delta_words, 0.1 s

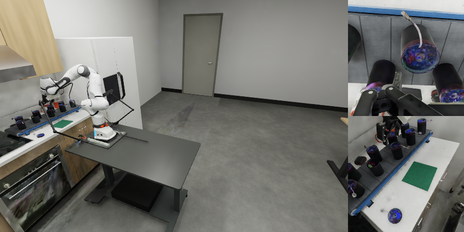R -1376 726 1651, -30 95 6, -29 -3 -96, 83. Camera 1081, 0 45 89, 100 0 0

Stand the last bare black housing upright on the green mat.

R left 10 up 3 near 65 tipaway 1 ccw 7 tipleft 2 open 1
